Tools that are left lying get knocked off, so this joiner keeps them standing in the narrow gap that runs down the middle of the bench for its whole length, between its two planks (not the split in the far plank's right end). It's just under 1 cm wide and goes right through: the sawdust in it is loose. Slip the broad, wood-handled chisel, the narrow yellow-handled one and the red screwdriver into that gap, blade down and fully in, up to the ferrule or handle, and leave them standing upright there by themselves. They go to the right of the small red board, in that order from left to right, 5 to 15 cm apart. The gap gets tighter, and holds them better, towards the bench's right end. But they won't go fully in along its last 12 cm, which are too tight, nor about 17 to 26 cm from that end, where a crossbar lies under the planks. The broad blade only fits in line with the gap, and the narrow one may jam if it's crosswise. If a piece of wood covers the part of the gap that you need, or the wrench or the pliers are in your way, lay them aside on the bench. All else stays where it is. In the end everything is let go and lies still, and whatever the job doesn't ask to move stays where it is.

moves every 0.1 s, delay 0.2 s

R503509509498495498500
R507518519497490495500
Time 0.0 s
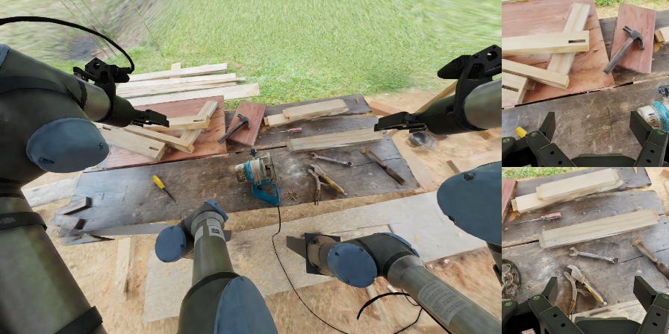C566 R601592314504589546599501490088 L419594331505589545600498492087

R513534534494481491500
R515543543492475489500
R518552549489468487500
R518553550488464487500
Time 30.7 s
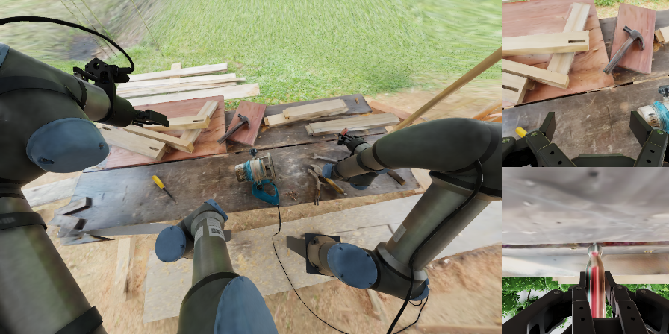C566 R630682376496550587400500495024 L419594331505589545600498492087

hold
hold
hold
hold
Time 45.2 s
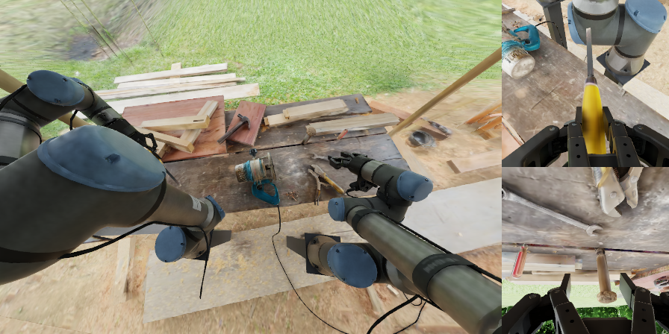C566 R598656326482569570403499476060 L402627315550574455432501427026

R547495443500513500500 L574480514514503500490
R547497443500514500500 L574482514515504500490
R548499443501513500500 L575485515516505501490
R548499443501513500500 L576488515517505501490
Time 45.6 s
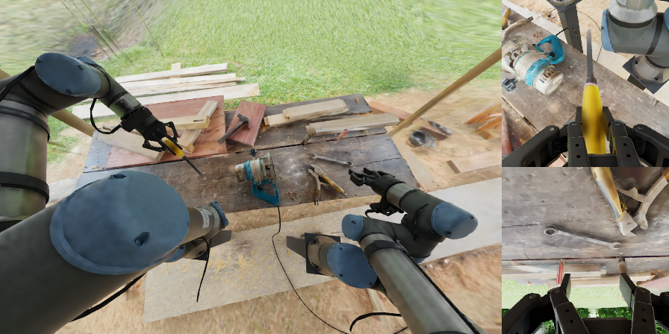C566 R613653307492569572400499490060 L426619319549579463430510429026

R544501449501510500500 L577491516518505502490
R538502455500508500500 L577492516519505502490
R528502468500505499500 L576494516520506503490
R520502476500503500500 L576495516521507503490
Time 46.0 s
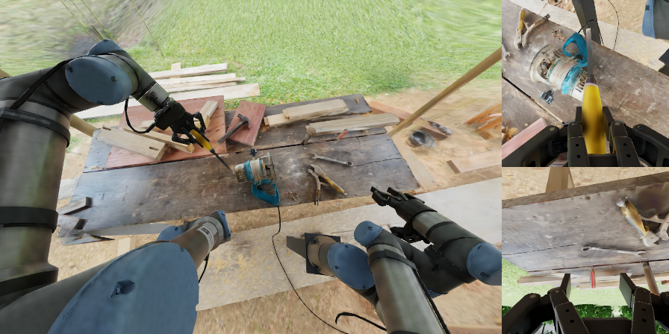C566 R632653284505568573400499508060 L458614325546587481425525439026

R509501489 L577498517521507505490
R504500496 L577499517521507506490
L576502517520507507490
L576503516520508507490
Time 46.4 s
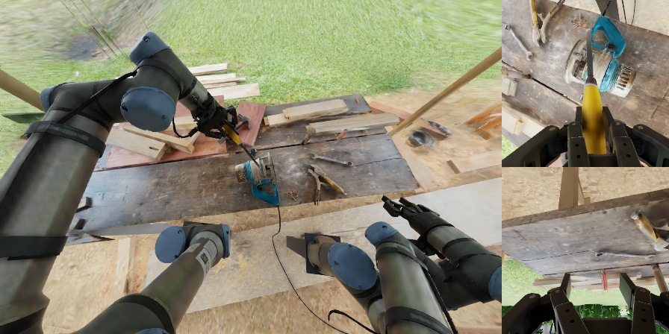C566 R638654276508568573401499511060 L486612331540591501419536454026

L576506516520508508490
L576507516520507509490
L576508517520507510490
L576508518519507510490
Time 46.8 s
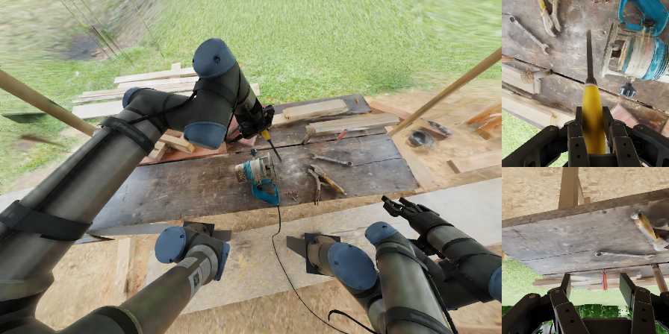C566 R638654276507568573401499511060 L514614336533592522412538472026

L575511519518507511490
L574513519517506511490
L574515519517506512490
L574517520516506512490
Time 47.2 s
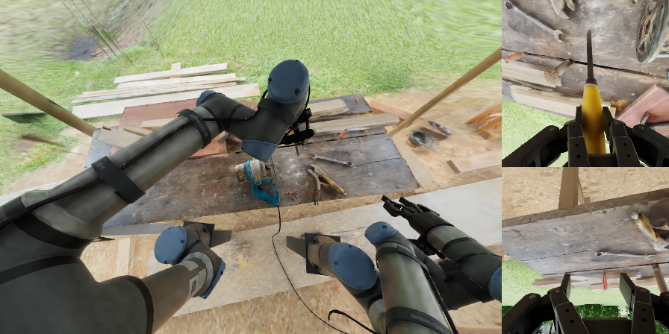C566 R638654276507568573401499511060 L539616342525588540406532487026

L573520522515505512490
L571522524514504511490
L569526527513504511490
L567529529511504511490
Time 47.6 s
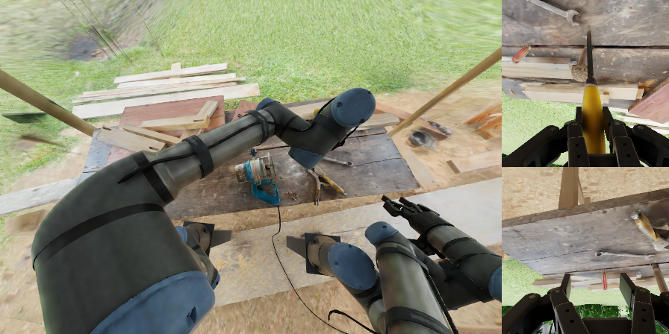C566 R638654276507568573401499511060 L569624350515580558402517501026

L560533532509503510490
L554535534508502508490
L540534533506502506490
L531531530503501503490
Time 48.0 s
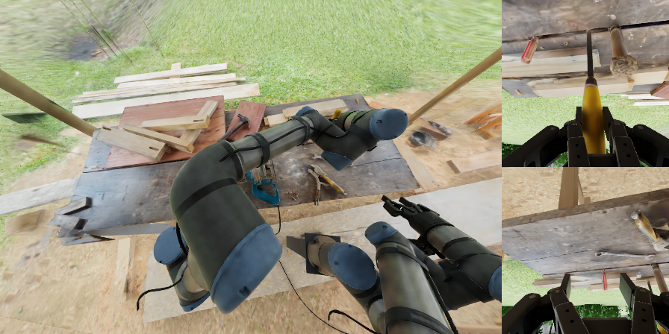C566 R638654276507568573401499511060 L590632359508573567400505506026

L517523522
L510518517
L504510508
L503505504
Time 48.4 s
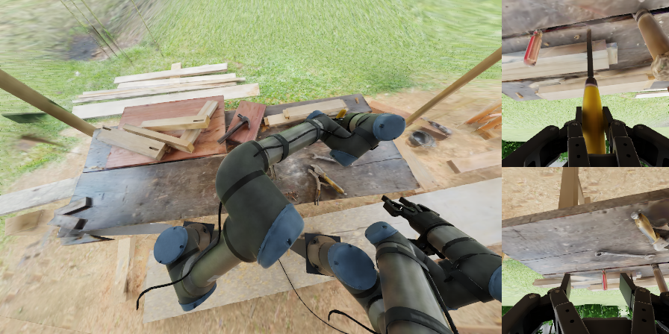C566 R638654276507568573401499511060 L603643370505570571400500508026

hold
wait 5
L500505500
L499509500
L499512500
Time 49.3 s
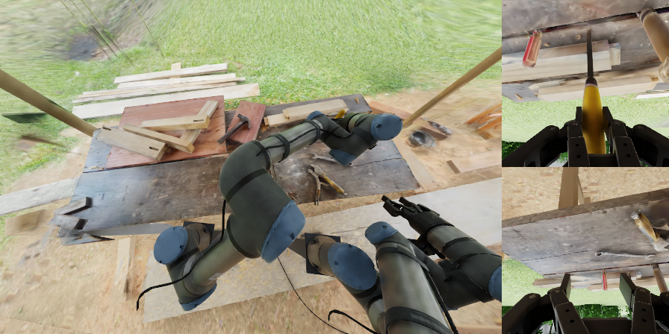C566 R638654276507568573401499511060 L604646372505570571400500508026

L498512500
L499511501
L498509502
L499508503
